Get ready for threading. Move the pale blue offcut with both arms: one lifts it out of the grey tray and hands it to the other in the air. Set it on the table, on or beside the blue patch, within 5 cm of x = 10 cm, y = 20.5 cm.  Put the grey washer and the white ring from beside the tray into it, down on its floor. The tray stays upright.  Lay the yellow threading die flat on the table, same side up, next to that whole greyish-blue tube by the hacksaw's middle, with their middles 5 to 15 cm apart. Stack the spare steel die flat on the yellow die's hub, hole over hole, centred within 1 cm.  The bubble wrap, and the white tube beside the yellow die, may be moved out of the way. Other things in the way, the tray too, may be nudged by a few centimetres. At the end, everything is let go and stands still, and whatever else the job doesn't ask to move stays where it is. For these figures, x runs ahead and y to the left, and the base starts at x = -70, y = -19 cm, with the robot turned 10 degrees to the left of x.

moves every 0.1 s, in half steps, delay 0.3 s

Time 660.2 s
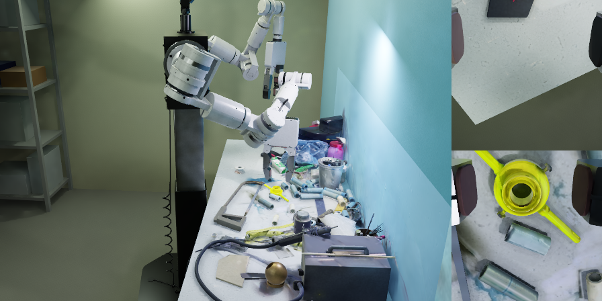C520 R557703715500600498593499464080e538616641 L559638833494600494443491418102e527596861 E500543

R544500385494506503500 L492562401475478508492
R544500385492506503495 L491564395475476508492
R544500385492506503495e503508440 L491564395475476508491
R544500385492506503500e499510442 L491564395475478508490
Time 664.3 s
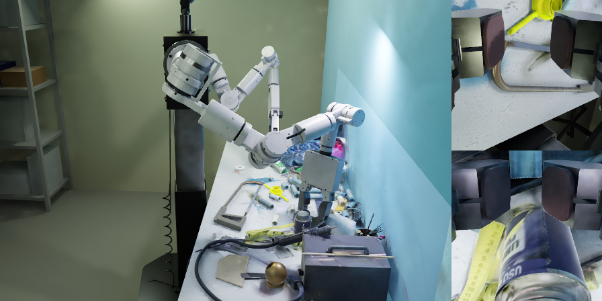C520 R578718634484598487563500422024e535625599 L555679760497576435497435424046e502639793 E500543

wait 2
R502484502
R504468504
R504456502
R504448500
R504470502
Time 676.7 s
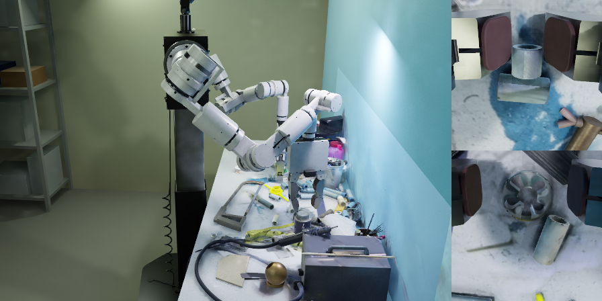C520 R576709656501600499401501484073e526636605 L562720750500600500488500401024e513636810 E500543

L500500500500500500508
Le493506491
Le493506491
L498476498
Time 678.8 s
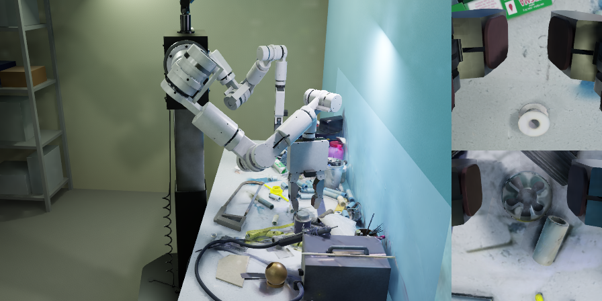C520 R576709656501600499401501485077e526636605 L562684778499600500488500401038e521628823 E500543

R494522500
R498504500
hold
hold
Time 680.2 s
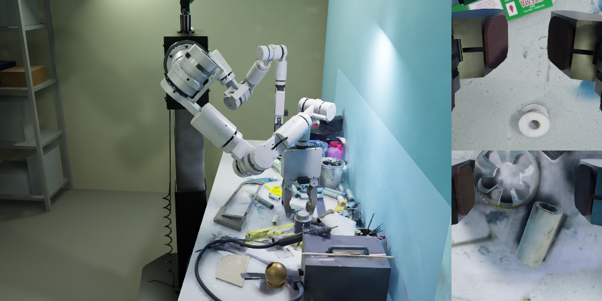C520 R571719661500600499401500484085e525637603 L562684778500600500488500401038e521628823 E500543

hold
R502502500502500500491
R504504500500500500491
R504504498500500500486
R504504500502500500486
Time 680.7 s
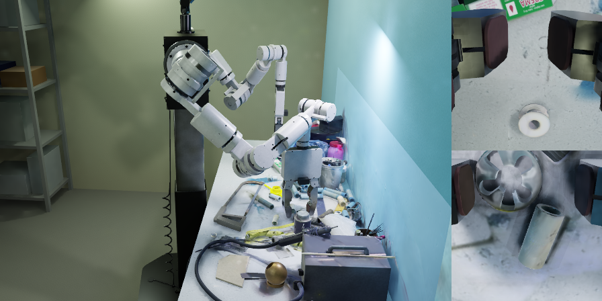C520 R571720661501600500401500484080e525637602 L562684778500600500488500401038e521628823 E500543

R502504500500500500494
R500504500e505492490
Re505492488
R502502496500500498495
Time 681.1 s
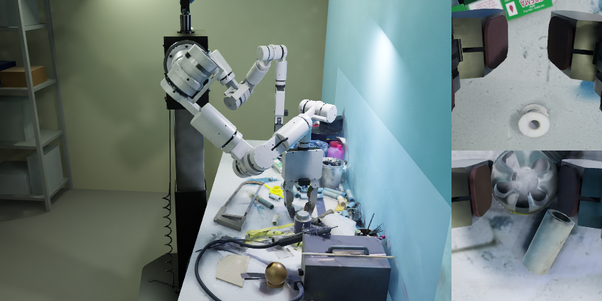C520 R572720661500600500401500484057e525637602 L562684778500600500488500401038e521628823 E500543

R502504500500500500490
R500504500
R500502500500500500505
hold
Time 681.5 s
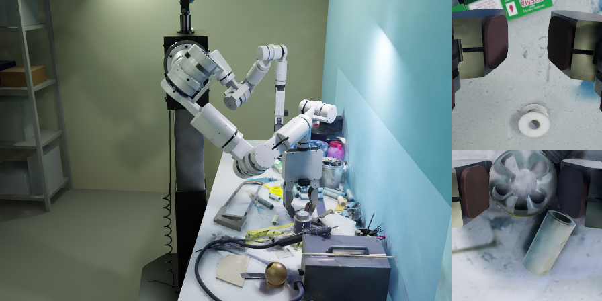C520 R572721661501600500401500484044e525636601 L562684778500600500488500401038e521628823 E500543

R500500502
hold
hold
R502500504
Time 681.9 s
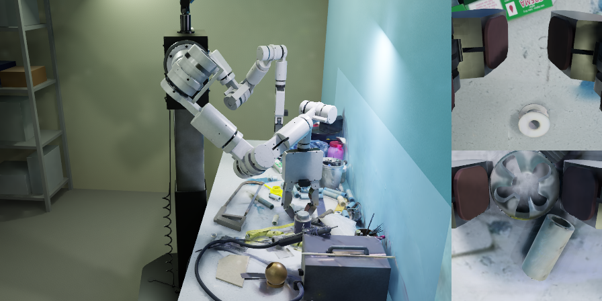C520 R572721660500600499401500484042e525636601 L562684778500600500488500401038e521628823 E500543

R501498508
R500494506
R500494502
R500494502
R500494502
R502478502
R502464500
R502456500
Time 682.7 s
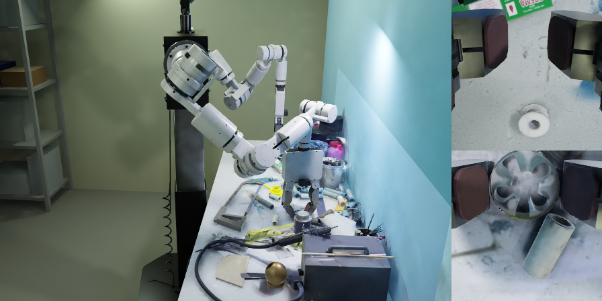C520 R572721660500600499401500485042e526636601 L562684778500600500488500401038e521628823 E500543

R502450502
R504470502
R502492502
hold
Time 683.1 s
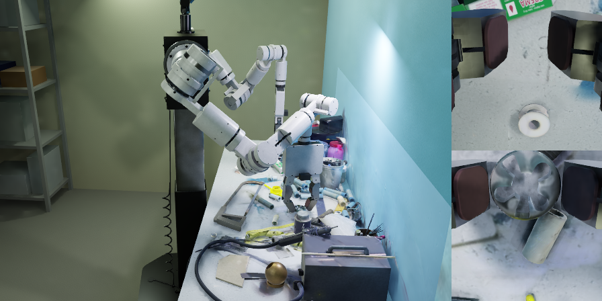C520 R572713660500600498401500485042e528634602 L562684778500600500488500401038e521628823 E500543

hold
R492500521502498500500
R485500539500494500500
R477498560500492500500
R472498578502490500500
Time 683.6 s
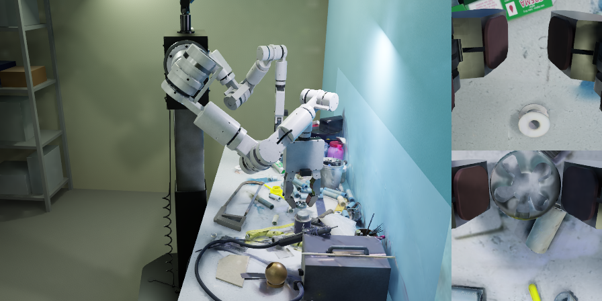C520 R572710661500600499401500484042e530633603 L562684778500600500488500401038e521628823 E500543

R469498582500488500500
R469498582500488500500
R469498582500488500500
R469498580500490500500
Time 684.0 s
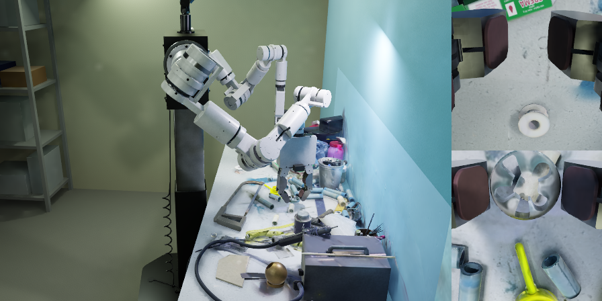C520 R567710675500600500402500478042e530633612 L562684778500600500488500401038e521628823 E500543

R474498568502492500500
R479500555
R484502547
R486502543e510484525
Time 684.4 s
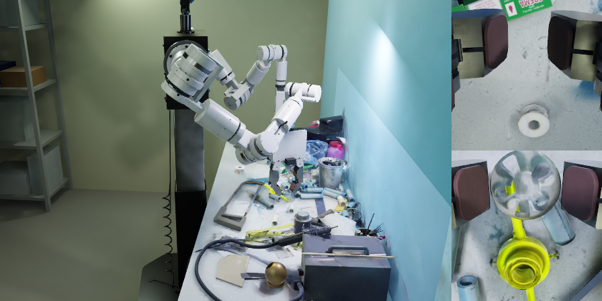C520 R560710691500600500405500470042e530632624 L562684778500600500488500401038e521628822 E500543

R492502523e511486509
R500500504
hold
hold
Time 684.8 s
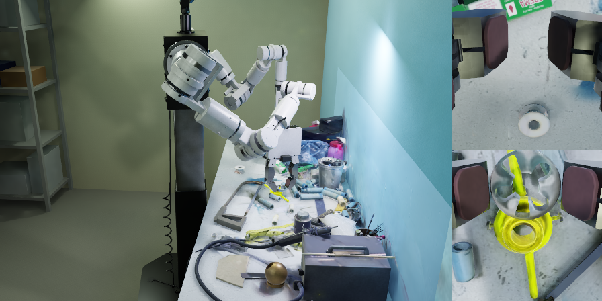C520 R557711701500600500405500469042e531630630 L562684778500600500488500401038e521628823 E500543

hold
R497500512
R494500524
R492500527
R492500525
R492500525
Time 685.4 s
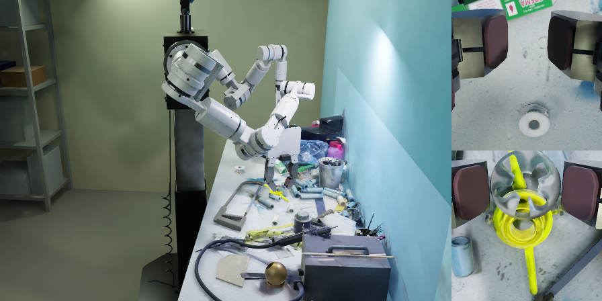C520 R557711702500600500405500469042e531629632 L562684778500600500488500401038e521628823 E500543

R492500527e509484515
R492500527e511482513
R494502522
R497504514
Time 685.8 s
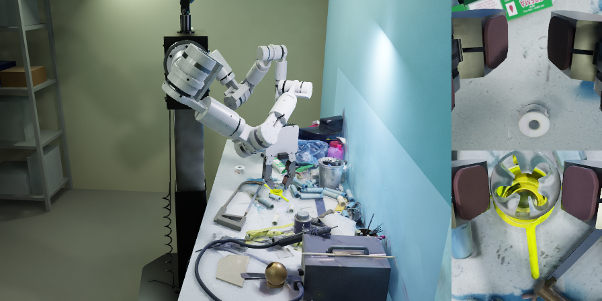C520 R555711708500600500405500469042e531628636 L562684778500600500488500401038e521628823 E500543

R500506506
R500508502
R498508500
R498504500e508492495
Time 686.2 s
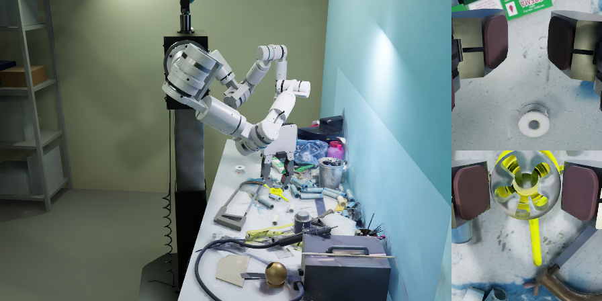C520 R554711712500600500405500469042e532626639 L562684778500600500488500401038e521628823 E500543

Re508490495
R504500498
hold
hold
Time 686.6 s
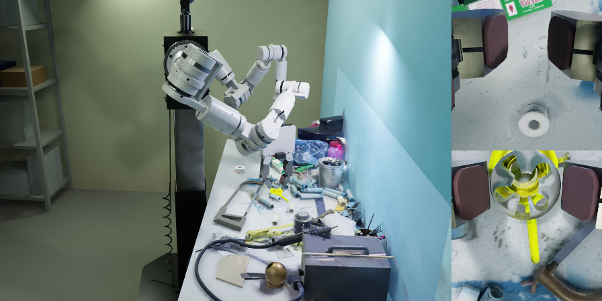C520 R553712713500600500405500469042e532626639 L562684778500600500488500401038e521628823 E500543

hold
R500500500500500500520
R500498500500500500520
R500498500500500500520
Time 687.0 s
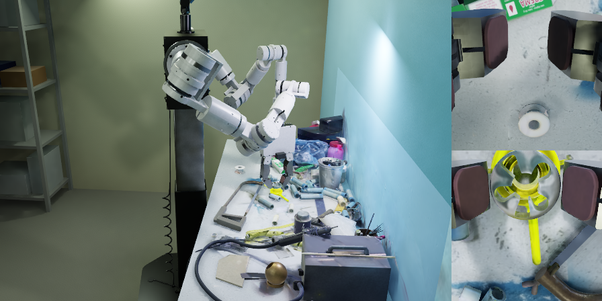C520 R554712713500600500405500469042e533625639 L562684778500600500488500401038e521628823 E500543

R500498500500500500518
R500492500
R500484500
R500468500e518478499
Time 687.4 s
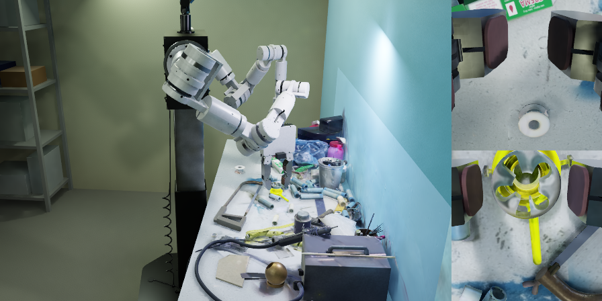C520 R554712713500600500405500469074e533625639 L562684778500600500488500401038e521628823 E500543

R500454500e522472502
R509456483
R513464467
R510482477
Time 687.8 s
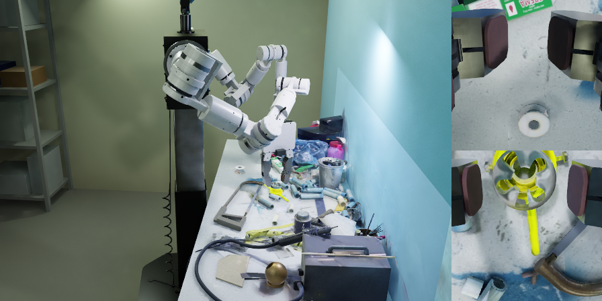C520 R553707713500600500405500469074e535623638 L562684778500600500488500401038e521628823 E500543

R504496494
hold
hold
R509498485500494500500
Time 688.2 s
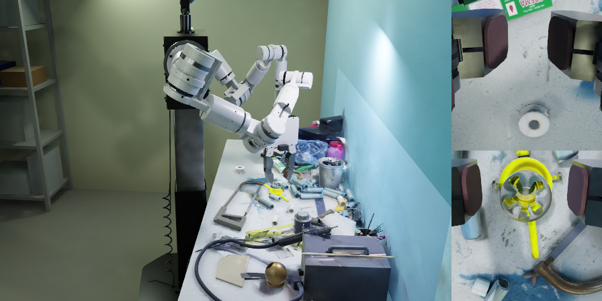C520 R555702708500600500405500470074e537620635 L562684778500600500488500401038e521628823 E500543

R519498467500488500500
R537496437498480498495
R552494412498474498495
R561494397500470500494
R564494389500468500494
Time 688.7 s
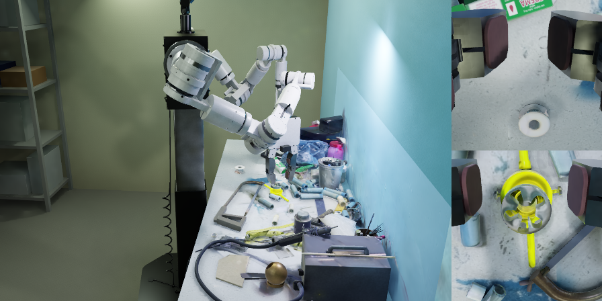C520 R558701703500600500408500462071e539620631 L562684778500600500488500401038e521628823 E500543

R566494387500468500495e499502420
R566494387498468500500e494502427
R561494391500468500495
R563492391500468500495
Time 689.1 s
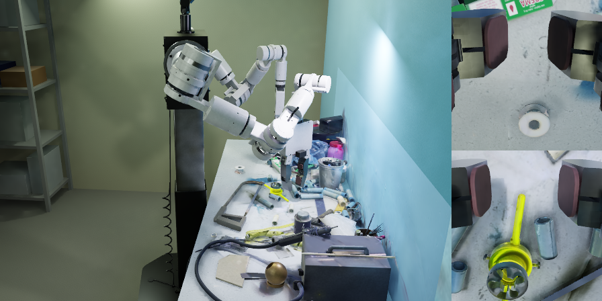C520 R571700682501600500420500439057e542618613 L562684778500600500488500401038e521628823 E500543

R560494387498468500494
R554494382500468498495
R536500377500472500500e474504428
R521504371498478500500e468510431
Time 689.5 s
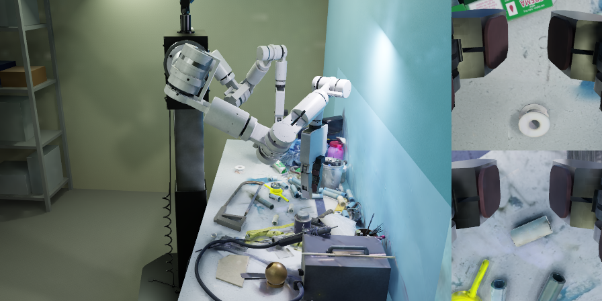C520 R584698658500600499440500420044e541616597 L562684778500600500488500401038e521628823 E500543

R498510377500484500500
R485514374500488500500
R478522380500490500500
R476528386500490500500
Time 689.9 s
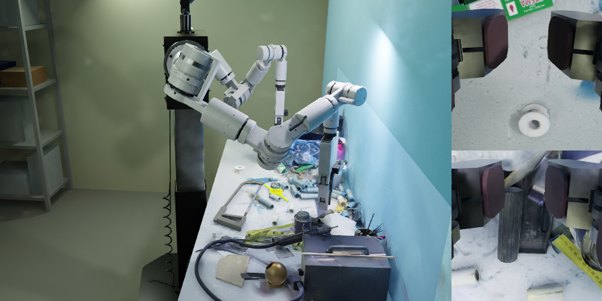C520 R591698632501600499458499409041e535615581 L562684778500600500488500401038e521628823 E500543

R484542432e457520466
R494556477e478528500
R496534502
R498508502
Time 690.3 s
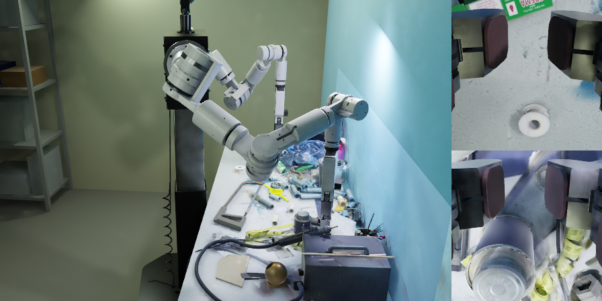C520 R587703608501600499466500406041e524617565 L562684778500600500488500401038e521628823 E500543

hold
hold
hold
hold
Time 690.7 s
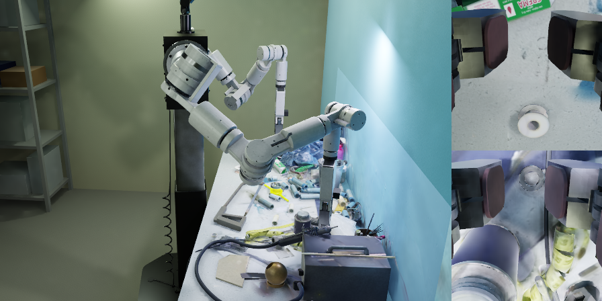C520 R585709606501600500466500406041e520620564 L562684777500600500487500401038e522628822 E500543

R501518510498500500487
R502534520498500502487
R499542514
R500546504
R498534500
R496520500
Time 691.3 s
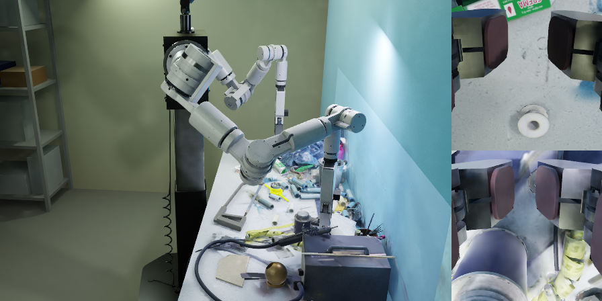C520 R586713609500600499466499406025e521621566 L562684777500600500488500401038e522628822 E500543

R498512500
R500506500
R502504506
R503502510
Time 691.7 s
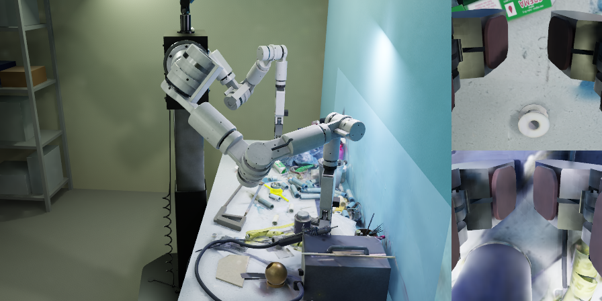C520 R586719609500600499466499406024e520623567 L562684777500600500488500401038e521628822 E500543

R505500514
R507500517
R507502519
R507500519
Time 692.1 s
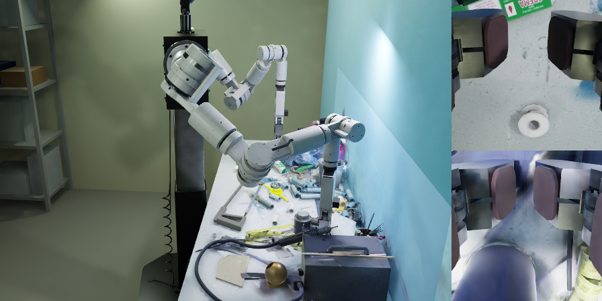C520 R587720610500600499466499406024e521624568 L562684777500600500488500401038e521628822 E500543

R507500517
R507500519
R502492506
R496486494
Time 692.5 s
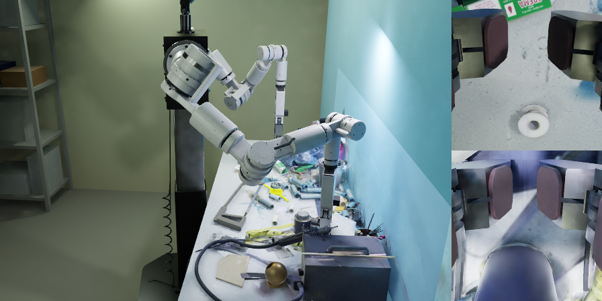C520 R588720614500600499466499406027e523624571 L562684777500600500488500401038e521628822 E500543

R492486475500500500512
R487488463500500500512
R492494475
R499500492
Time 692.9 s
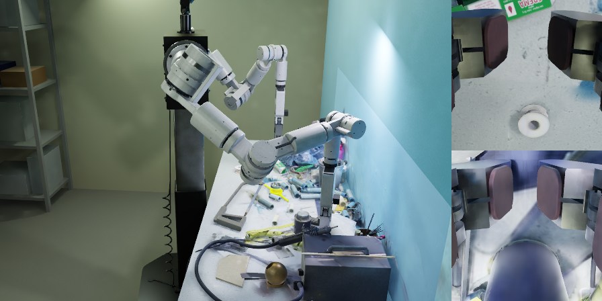C520 R588719615500600499467499406032e523624571 L562684778500600500488500401038e521628822 E500543

hold
hold
hold
hold
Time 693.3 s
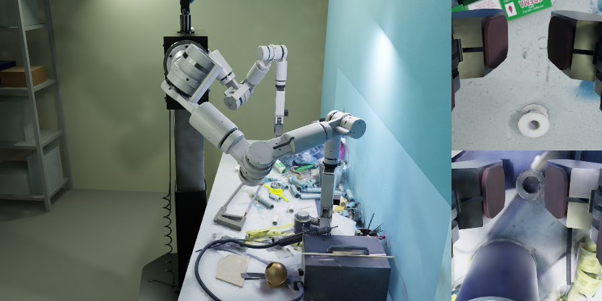C520 R587718610500600498466498406039e522623568 L562684778500600500488500401038e521628822 E500543

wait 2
R492506497502502498500
R486510497
R488512495
R496512498
R500508500
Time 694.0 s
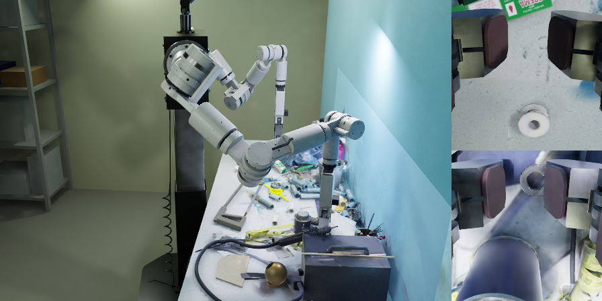C520 R586719611500600499466500406038e521624567 L562684778500600500488500401038e521628822 E500543

hold
hold
hold
R500502498
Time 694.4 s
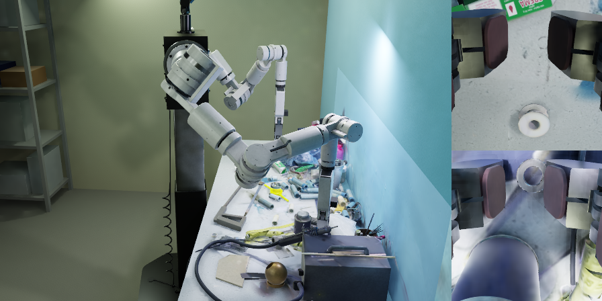C520 R585720611501600500466500406038e519624567 L562684778500600500488500401038e521628823 E500543

R500504496
R500504494
R500504496
R500504496
R500504496
R502504498
hold
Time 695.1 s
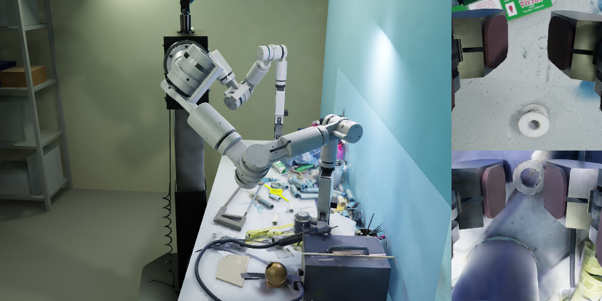C520 R585721611501600500466500406038e519625567 L562684778500600500488500401038e521628822 E500543

R500502498500500500495
R500504498500500500494
hold
hold
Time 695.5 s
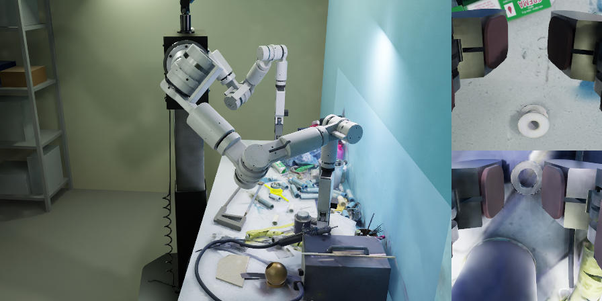C520 R585721610501600500465501406033e518625566 L562684777500600500488500401038e522628822 E500543

R498502500500500500495
R498502500500500500495
R500502498
R500502498
hold
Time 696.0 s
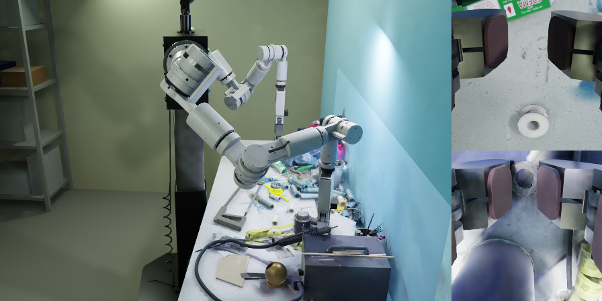C520 R585721610501600500465501406026e518625566 L562684777500600500487500401038e522628822 E500543

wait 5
R500498500
R500494500
R500490500
R500484500 B500500505
R500476500
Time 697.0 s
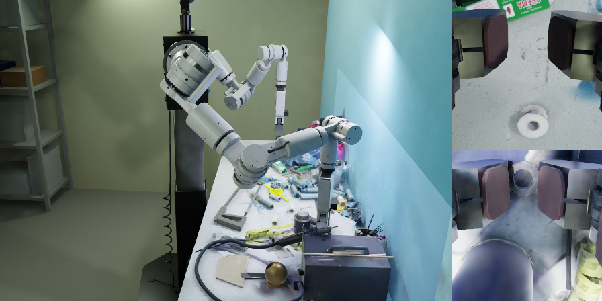C520 R585721610501600501465501406026e517625566 L562684777500600500487500401038e522628822 E500543

R500470500
R502482500
R502496498
R500500498
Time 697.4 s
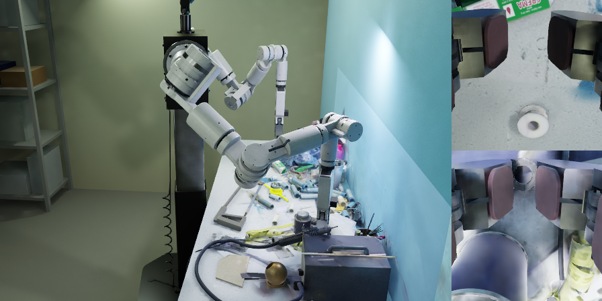C520 R584718609500600500465500406025e518624566 L562684777500600500487500401038e522628822 E500543

hold
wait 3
R500510500500500500517
R500520500500500500517
R500522502
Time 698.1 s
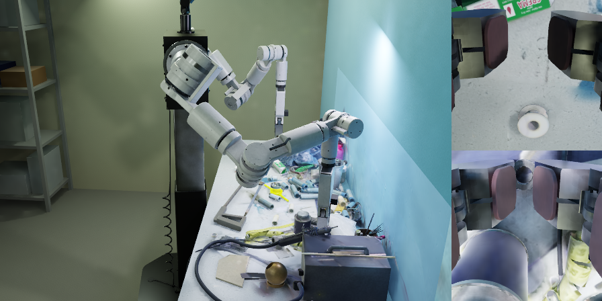C520 R585716609500600500465500406024e519623565 L562684777500600500487500401038e522628822 E500543

R500520500
R498510500
hold
hold
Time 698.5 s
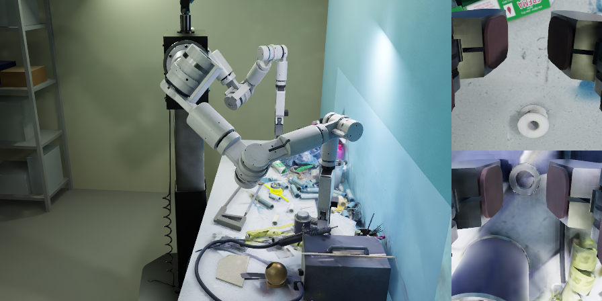C520 R585719609501600500465500406042e518624565 L562684777500600500487500401038e522628822 E500543

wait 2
R502504500
R502506502
R502504506
R503500510
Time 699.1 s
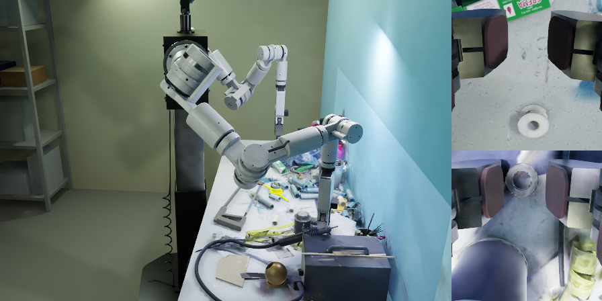C520 R585720608501600500465500406041e518624565 L562684777500600500487500401038e522628822 E500543

R503500512
R505500512
R504500506
hold
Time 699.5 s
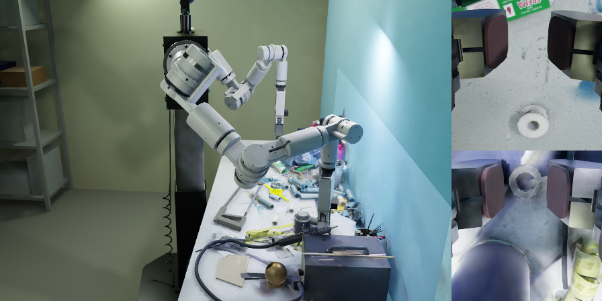C520 R585721609501600500465500406041e518624566 L562684777500600500487500401038e522628822 E500543

hold
hold
R500498500
R500496500
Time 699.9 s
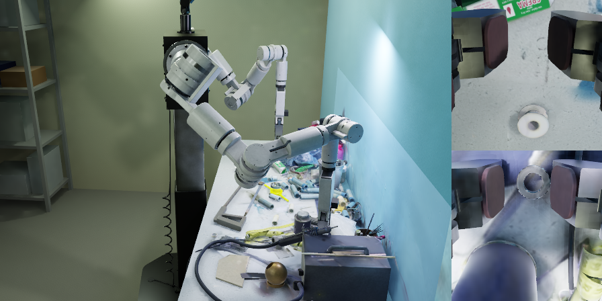C520 R586721610501600500465500406041e519624567 L562684777500600500487500401038e522628822 E500543

R500500500
R500502500
R498502500500500502496
R500502500
hold
R500502500
R500502500500500500496
R500502500
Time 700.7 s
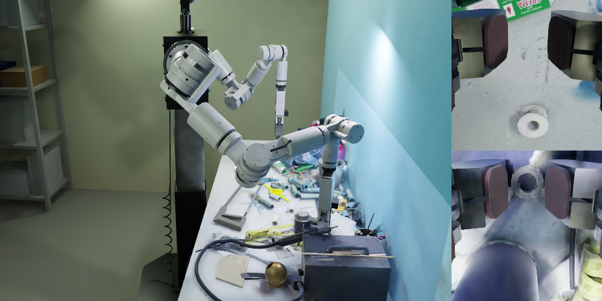C520 R586721610500600500465500406035e519624567 L562684777500600500487500401038e522628822 E500543

R500502500
R500504500
R498504500500498500493
R498504500500500500494
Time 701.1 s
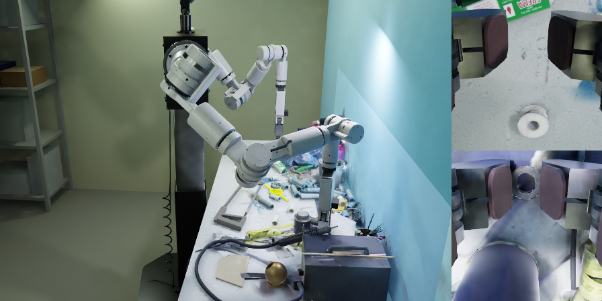C520 R586721611500600500465500406030e519624567 L562684777500600500487500401038e522628822 E500543

R500502502
hold
hold
hold
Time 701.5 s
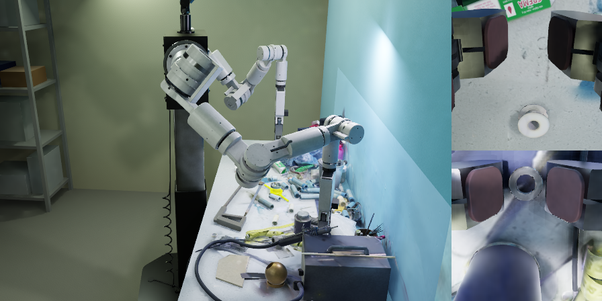C520 R586722611500600500465500406022e519624568 L562684777500600500488500401038e522628822 E500543

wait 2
R500496500
R500492500
R500484500
R500476500
R502468500
R502462500
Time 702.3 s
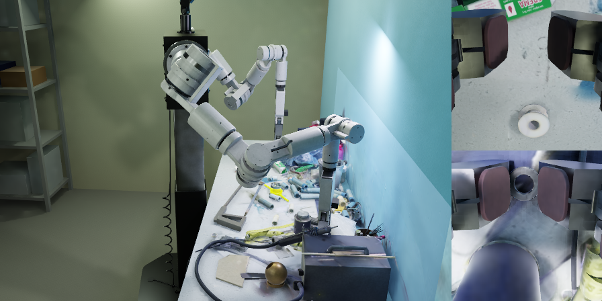C520 R586721611500600500465500406022e520624568 L562684777500600500488500401038e521628822 E500543

R502478500
R502494500
hold
hold
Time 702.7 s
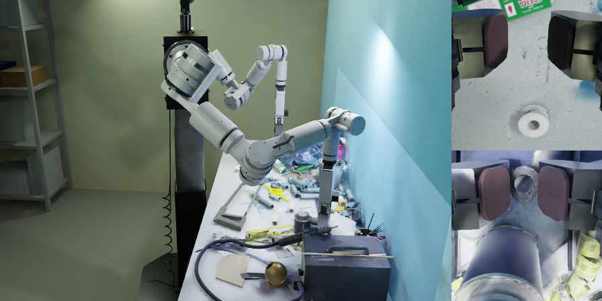C520 R586714612500600500466500406022e522622568 L562684777500600500488500401038e521628822 E500543

R506492523500488500500
R512482545500474500500
R521472570500462498500
R523464588500454498500
R506470583500446500500
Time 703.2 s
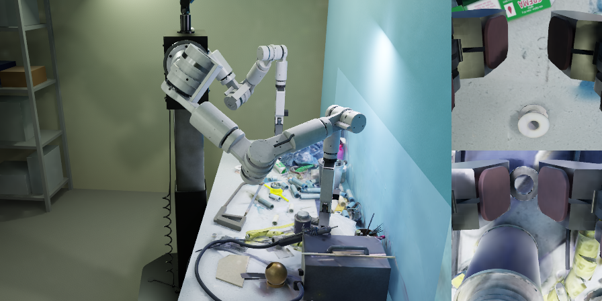C520 R586713613500600499471499404022e523621569 L562684777500600500487500401038e522628822 E500543

R486478573500440500500
R476486548498438500500
R470494530498436500500e499510512
R460500521500438500500e488518501
